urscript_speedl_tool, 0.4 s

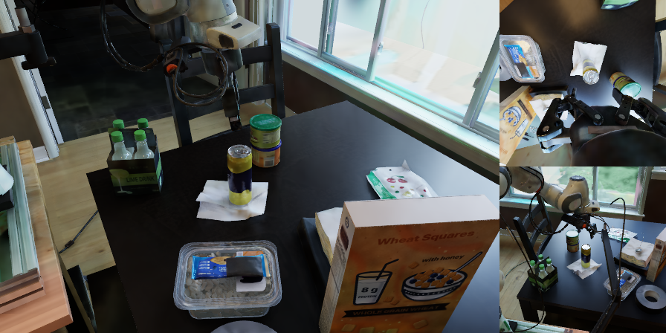R -30 372 695, 18 98 1, -5 -1 100, 86. Camera 602, 0 58 81, 100 0 0

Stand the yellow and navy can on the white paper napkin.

speedl(in_tool([0.000, 0.000, -0.001, 0.00, 0.00, 0.00]), a=5)
rq_move(6)
